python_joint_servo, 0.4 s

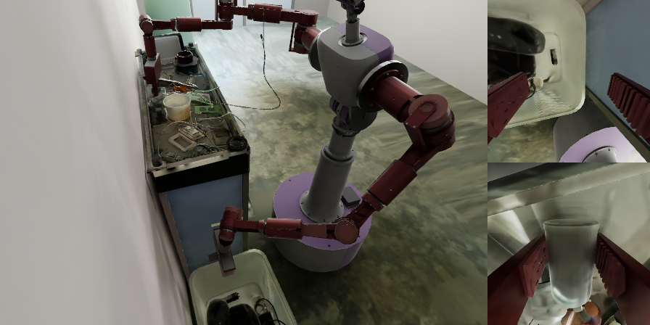R joints 20 61 7 -32 84 91 16, 767 -502 23, 8 -1 -100, -23 -97 -1, 38. L joints 24 79 -28 -47 -60 66 -27, 650 257 -365, 4 -24 -97, -1 -97 24, 73. Base. Camera 730 799 697, -22 -69 -69, -95 30 0
right.servo_j([0.343, 1.057, 0.114, -0.564, 1.465, 1.593, 0.281])
right.gripper.move(0.038)
left.servo_j([0.412, 1.372, -0.494, -0.828, -1.054, 1.157, -0.472])
left.gripper.move(0.073)
base.move(0.000, 0.000, 0.000)

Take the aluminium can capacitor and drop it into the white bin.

right.servo_j([0.413, 1.054, 0.114, -0.570, 1.467, 1.666, 0.283])
right.gripper.move(0.000)
left.servo_j([0.381, 1.278, -0.535, -1.010, -1.059, 1.288, -0.536])
left.gripper.move(0.072)
